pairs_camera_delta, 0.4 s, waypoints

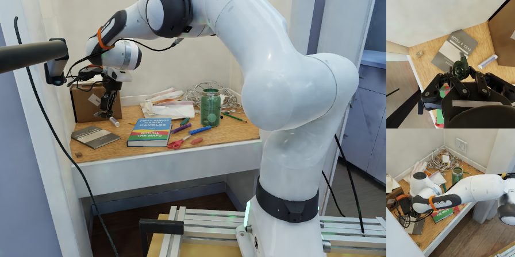R -360 -64 1109, -30 87 38, 2 -39 92, 54. Camera 482, 0 -92 -39

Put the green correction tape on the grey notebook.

position x=-35 y=+37 z=+16 rotation rx=+0.0 ry=+6.7 rz=+4.7 grip=-41
